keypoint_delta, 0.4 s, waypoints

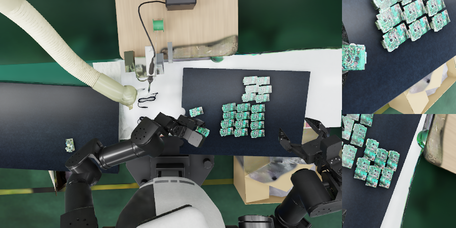R 440 918 -180, -23 82 53, 92 1 38, 92. L 135 1087 -253, 60 75 -29, -44 0 -90, 31. Camera 1176, 0 99 -16, 100 0 0

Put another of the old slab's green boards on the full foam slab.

L500524500513501528486501472
